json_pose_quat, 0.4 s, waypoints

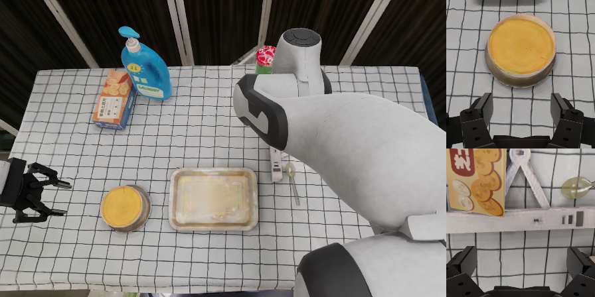R 597 -112 103, -11 0 -99, -99 -7 11, 85. L 335 410 154, 5 -50 -87, -100 -10 0, 55. Camera 227 -13 839, 38 5 -92, 10 -100 -2
{"right": {"position": [0.597, -0.112, 0.103], "rotation": [0.036, 0.731, -0.680, -0.040], "gripper": 0.085}, "left": {"position": [0.335, 0.410, 0.154], "rotation": [0.174, 0.716, -0.648, 0.191], "gripper": 0.055}}

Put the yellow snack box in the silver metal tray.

{"right": {"position": [0.667, -0.212, 0.114], "rotation": [0.060, 0.720, -0.689, -0.061]}}
